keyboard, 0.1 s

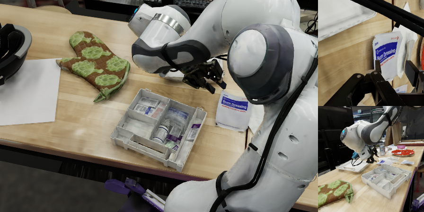R 182 801 672, 73 65 -21, 62 -76 -21, 43. Camera 867, 0 80 60, 100 0 0

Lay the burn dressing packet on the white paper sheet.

> r8 z28
